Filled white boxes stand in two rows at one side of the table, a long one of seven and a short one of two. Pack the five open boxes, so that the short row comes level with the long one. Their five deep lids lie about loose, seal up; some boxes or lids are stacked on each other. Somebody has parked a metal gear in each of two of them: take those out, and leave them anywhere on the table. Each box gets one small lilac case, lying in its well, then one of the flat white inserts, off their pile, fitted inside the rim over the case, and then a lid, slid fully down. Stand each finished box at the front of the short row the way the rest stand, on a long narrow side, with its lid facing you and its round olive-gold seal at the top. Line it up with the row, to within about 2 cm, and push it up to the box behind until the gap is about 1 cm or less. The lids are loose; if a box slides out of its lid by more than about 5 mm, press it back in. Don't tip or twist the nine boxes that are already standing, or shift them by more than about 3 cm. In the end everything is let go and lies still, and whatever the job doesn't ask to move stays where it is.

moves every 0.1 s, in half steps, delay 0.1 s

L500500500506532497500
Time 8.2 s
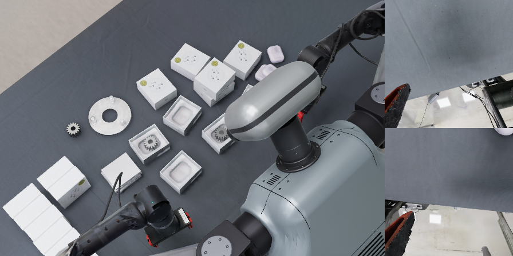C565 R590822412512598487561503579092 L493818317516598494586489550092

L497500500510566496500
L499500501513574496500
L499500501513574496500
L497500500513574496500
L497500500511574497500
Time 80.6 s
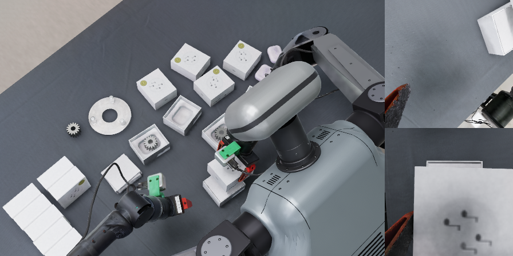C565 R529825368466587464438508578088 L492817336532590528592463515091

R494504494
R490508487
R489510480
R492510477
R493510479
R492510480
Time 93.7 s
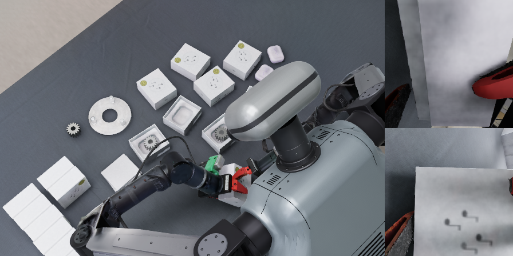C565 R537833356429557459437423502088 L533830350565576495576435497092

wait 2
L499500501500500500460
L500500500500500500460
L500498500501500499460
L501498499501500499460
R497498497 L501498499500500500460
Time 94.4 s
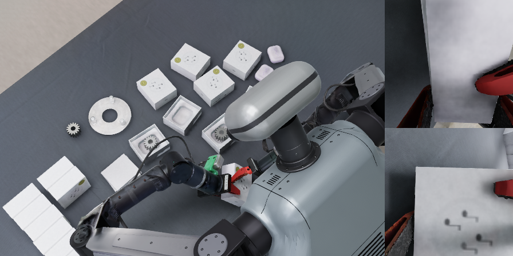C565 R537834357429558459436423502088 L533831351565576496576435496047

R497498497 L501498499500500500460
L501498499499500499460
hold
hold
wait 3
R500500500501500501514
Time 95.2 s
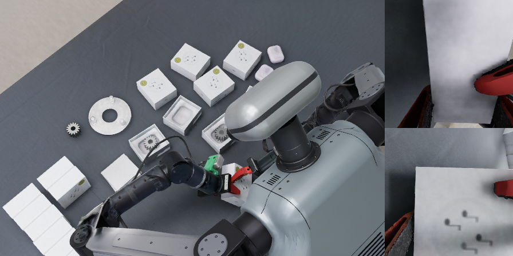C565 R537834357429558459436423502088 L533830351565576496576435496046

R500500500501500501505
R500500500501500501505
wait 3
R510494504
R518488510
R520488512
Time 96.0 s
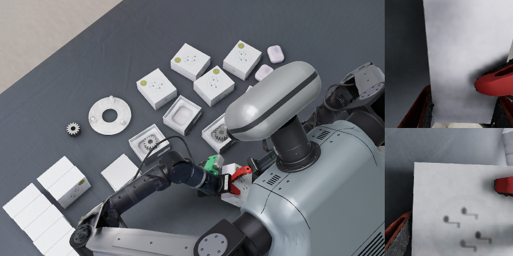C565 R538833358429558460437423501091 L533830350565576495576435497046

R522484512
R522482512
R521484510
R518486510 L492492500
R515486510 L484484501
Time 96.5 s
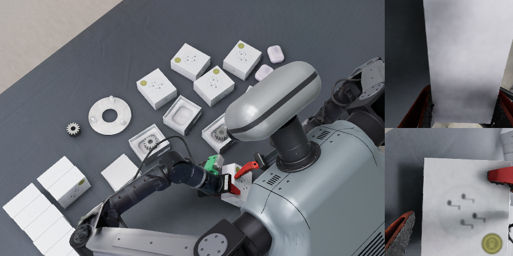C565 R542830360429558460436423501091 L533830350565576495576435497046

R514486509 L477480503
R514488509 L479480501
R513488507 L483482500
R511490506 L484482498
R508490506 L489486497
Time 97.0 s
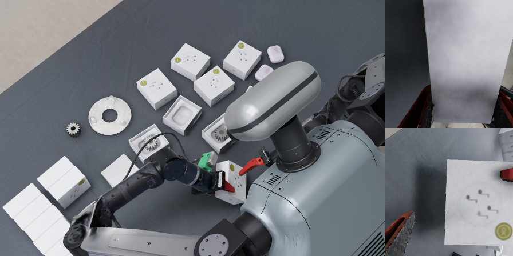C565 R545828362429558460436423501091 L528826351565576496576435497046

R508490506 L490486498
R507490504 L490486498
R508492503 L490486498
R508492503 L490488498
R508492503 L493490498
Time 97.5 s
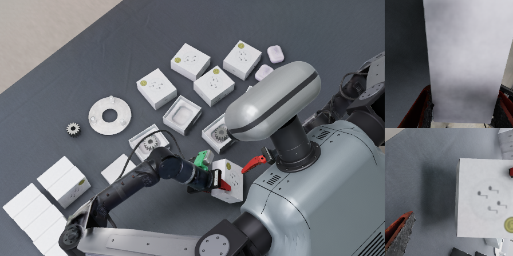C565 R547827363429558460436423501091 L526824351565576496576435497046

R506492503 L493490498
R504492501 L493490498
R504492501 L493490498
R504492501 L496492499
R504492501 L496492499
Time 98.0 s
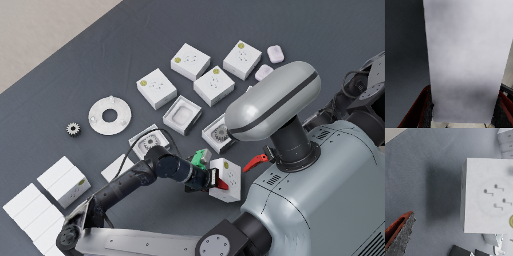C565 R548826363429558460436423501091 L524822351565576496576435497046

R504494501 L496492499
R504494501 L496492499
R504494501 L496492499
R503492500 L497494500
R503494500 L497494500
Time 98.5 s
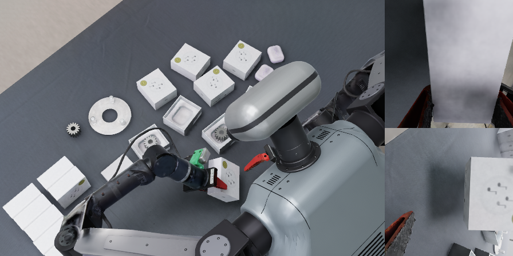C565 R548826364429558460436423501091 L523821351565576496576435497046

R503494500 L497494497
R503494500 L496494499
R504494501 L496492499
R504494501 L496492499
R504496501 L496492499
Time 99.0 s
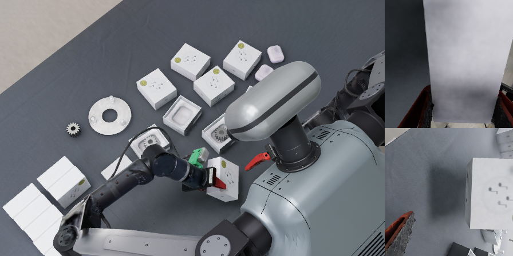C565 R549825364429558460437423501091 L522820351565576496576435497046

R503496500 L496494499
L499496499
hold
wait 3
L493498501503502503490
L474502505507504507490
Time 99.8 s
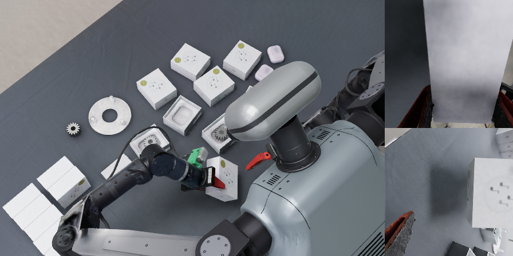C565 R549824364429558460437423501091 L522819351565576496576435496046

L446506511513508513490
L416510515515510519490
L391510517518512524490
L373506515519516529490
L360500511518518533490
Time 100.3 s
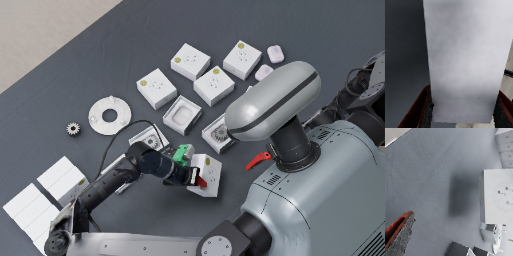C565 R549824364429558460437423501091 L503820354553585500582449476046

L350492507515518533490
L347484498514518531490
L350476490512518530490
L357472483511518528490
L370470479507516527490
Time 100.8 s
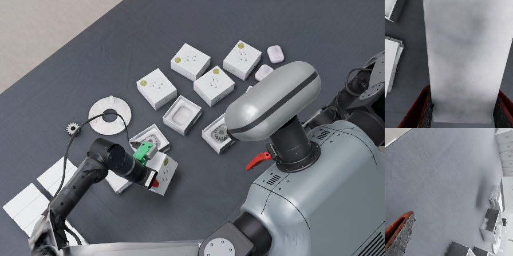C565 R549824364429558460437423501091 L468815354530595505584476452046

L386470475504514524490
L406472475503512520490
L428478478501506513490
L455486485500502508490
L476494493
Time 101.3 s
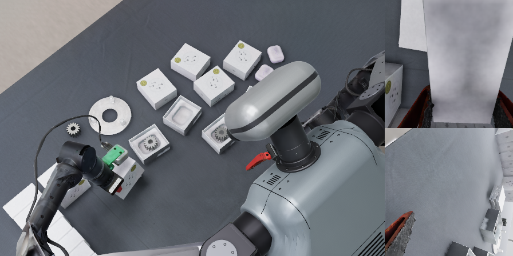C565 R549824364429558460437423501091 L449809350517598506581489442046

L489500497
L493500498
L493500498
L493500498
L493500498
L494500500
hold
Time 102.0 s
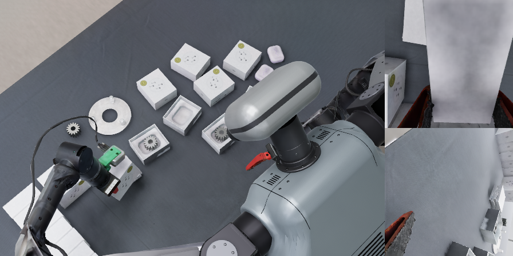C565 R549824364429558460437423501091 L448809349517598505581489443046

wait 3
L486510497500502503490
L451532484500508508490
L413560465498516516490
L392576441496518518490
L398570435493514518490
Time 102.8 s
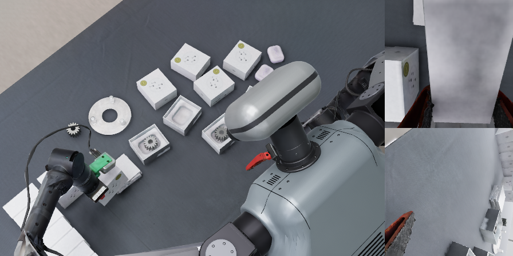C565 R549824364429558460437423501091 L433818344506600503574498432046

L430546448493508513490
L472520477496504504490
L496506496
L504504501
L504504501
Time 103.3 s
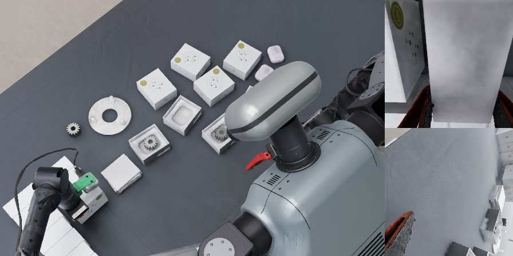C565 R549824364429558460437423501091 L423824337501600499571499430046

L504504501
L504504501
L503502500
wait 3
L496510504
L490520507
L487524507
L487522507499500501490
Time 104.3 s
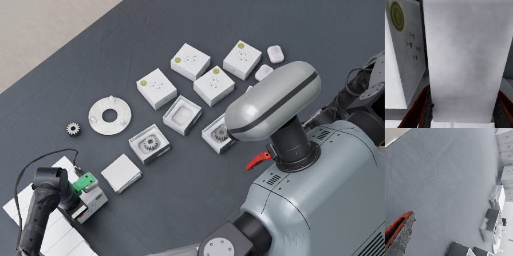C565 R549824364429558460437423501091 L422827338501600500571499430046

L491516506
L497510506
L499508501
L497506500
L497504500500500503514
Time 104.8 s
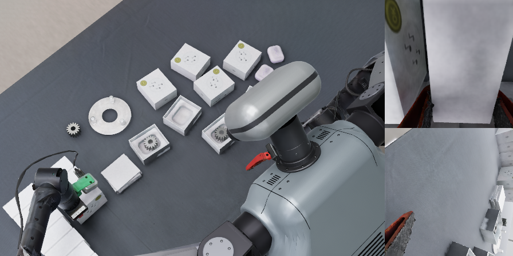C565 R549824364429558460437423501091 L421830339501600499571498430046

L499502501501500501508
L500500500500500500506
hold
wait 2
L501488499
L500476500
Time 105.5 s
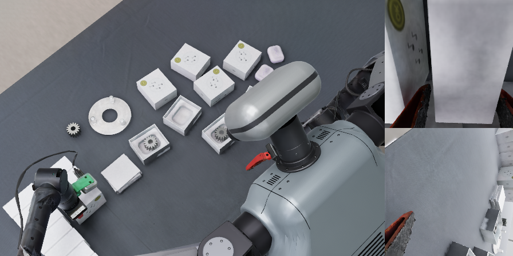C565 R549824364429558460437423501091 L420830339500600499571499430054

L501468501
L500468500
L501468496
L499468496
L500470497
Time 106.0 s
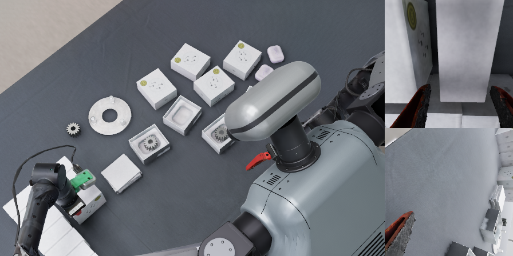C565 R549824364429558460437423501091 L421823340500600499571500429054

L500474497
L513484496506498506500
L524494496513498510500
L527498496517502514500
L523500492511500511500
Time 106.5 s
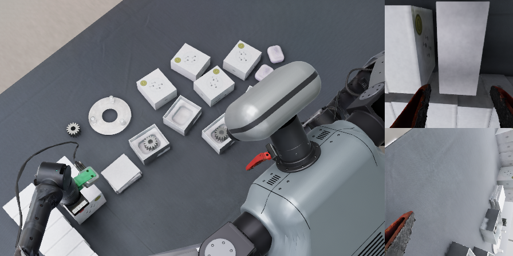C565 R549824364429558460437423501091 L424819340493600506571509430054

L524500493511500511500
L525500497515500513500
L531500495515500513500
L524500493511500511500
L521504488506502506460
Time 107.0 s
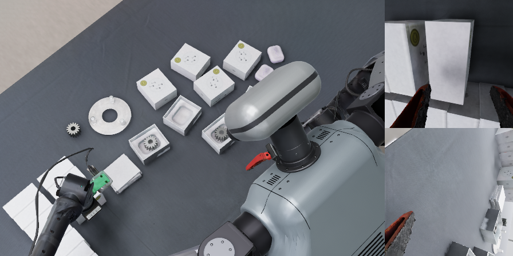C565 R549824364429558460437423501091 L430819340483597517569524432054

L520508480503500500460
L519510476501498499461
L519510476500500500480
L514506483
L507514490
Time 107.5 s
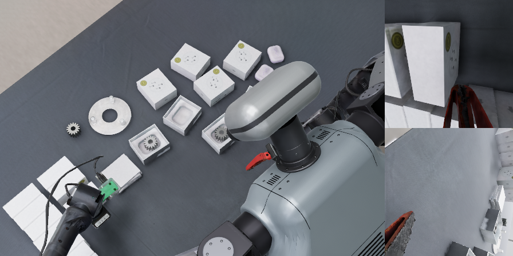C565 R549824364429558460437423501091 L435821336483597518569525432000

L501524496
L504532496
L501528499
L497528500
L496528504
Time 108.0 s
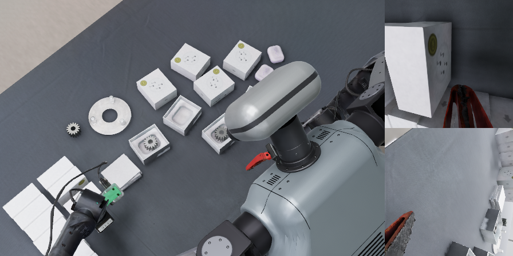C565 R549824364429558460437423501091 L436827335483597518569525432000

L496530504
L496530507
L497532506
L497532506
L497528506
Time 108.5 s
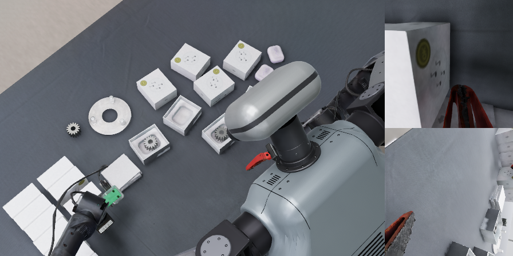C565 R549824364429558460437423501091 L435834335483597518569525432000

L496528507
L493530507
L493532507
L494530508
L497520506
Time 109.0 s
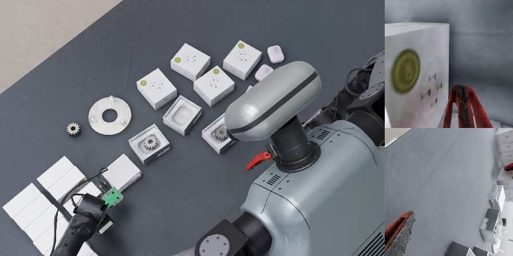C565 R549824364429558460437423501091 L433841337483597518569525432000

L491510511
L481502518
L478500524
L481498527
L480498525
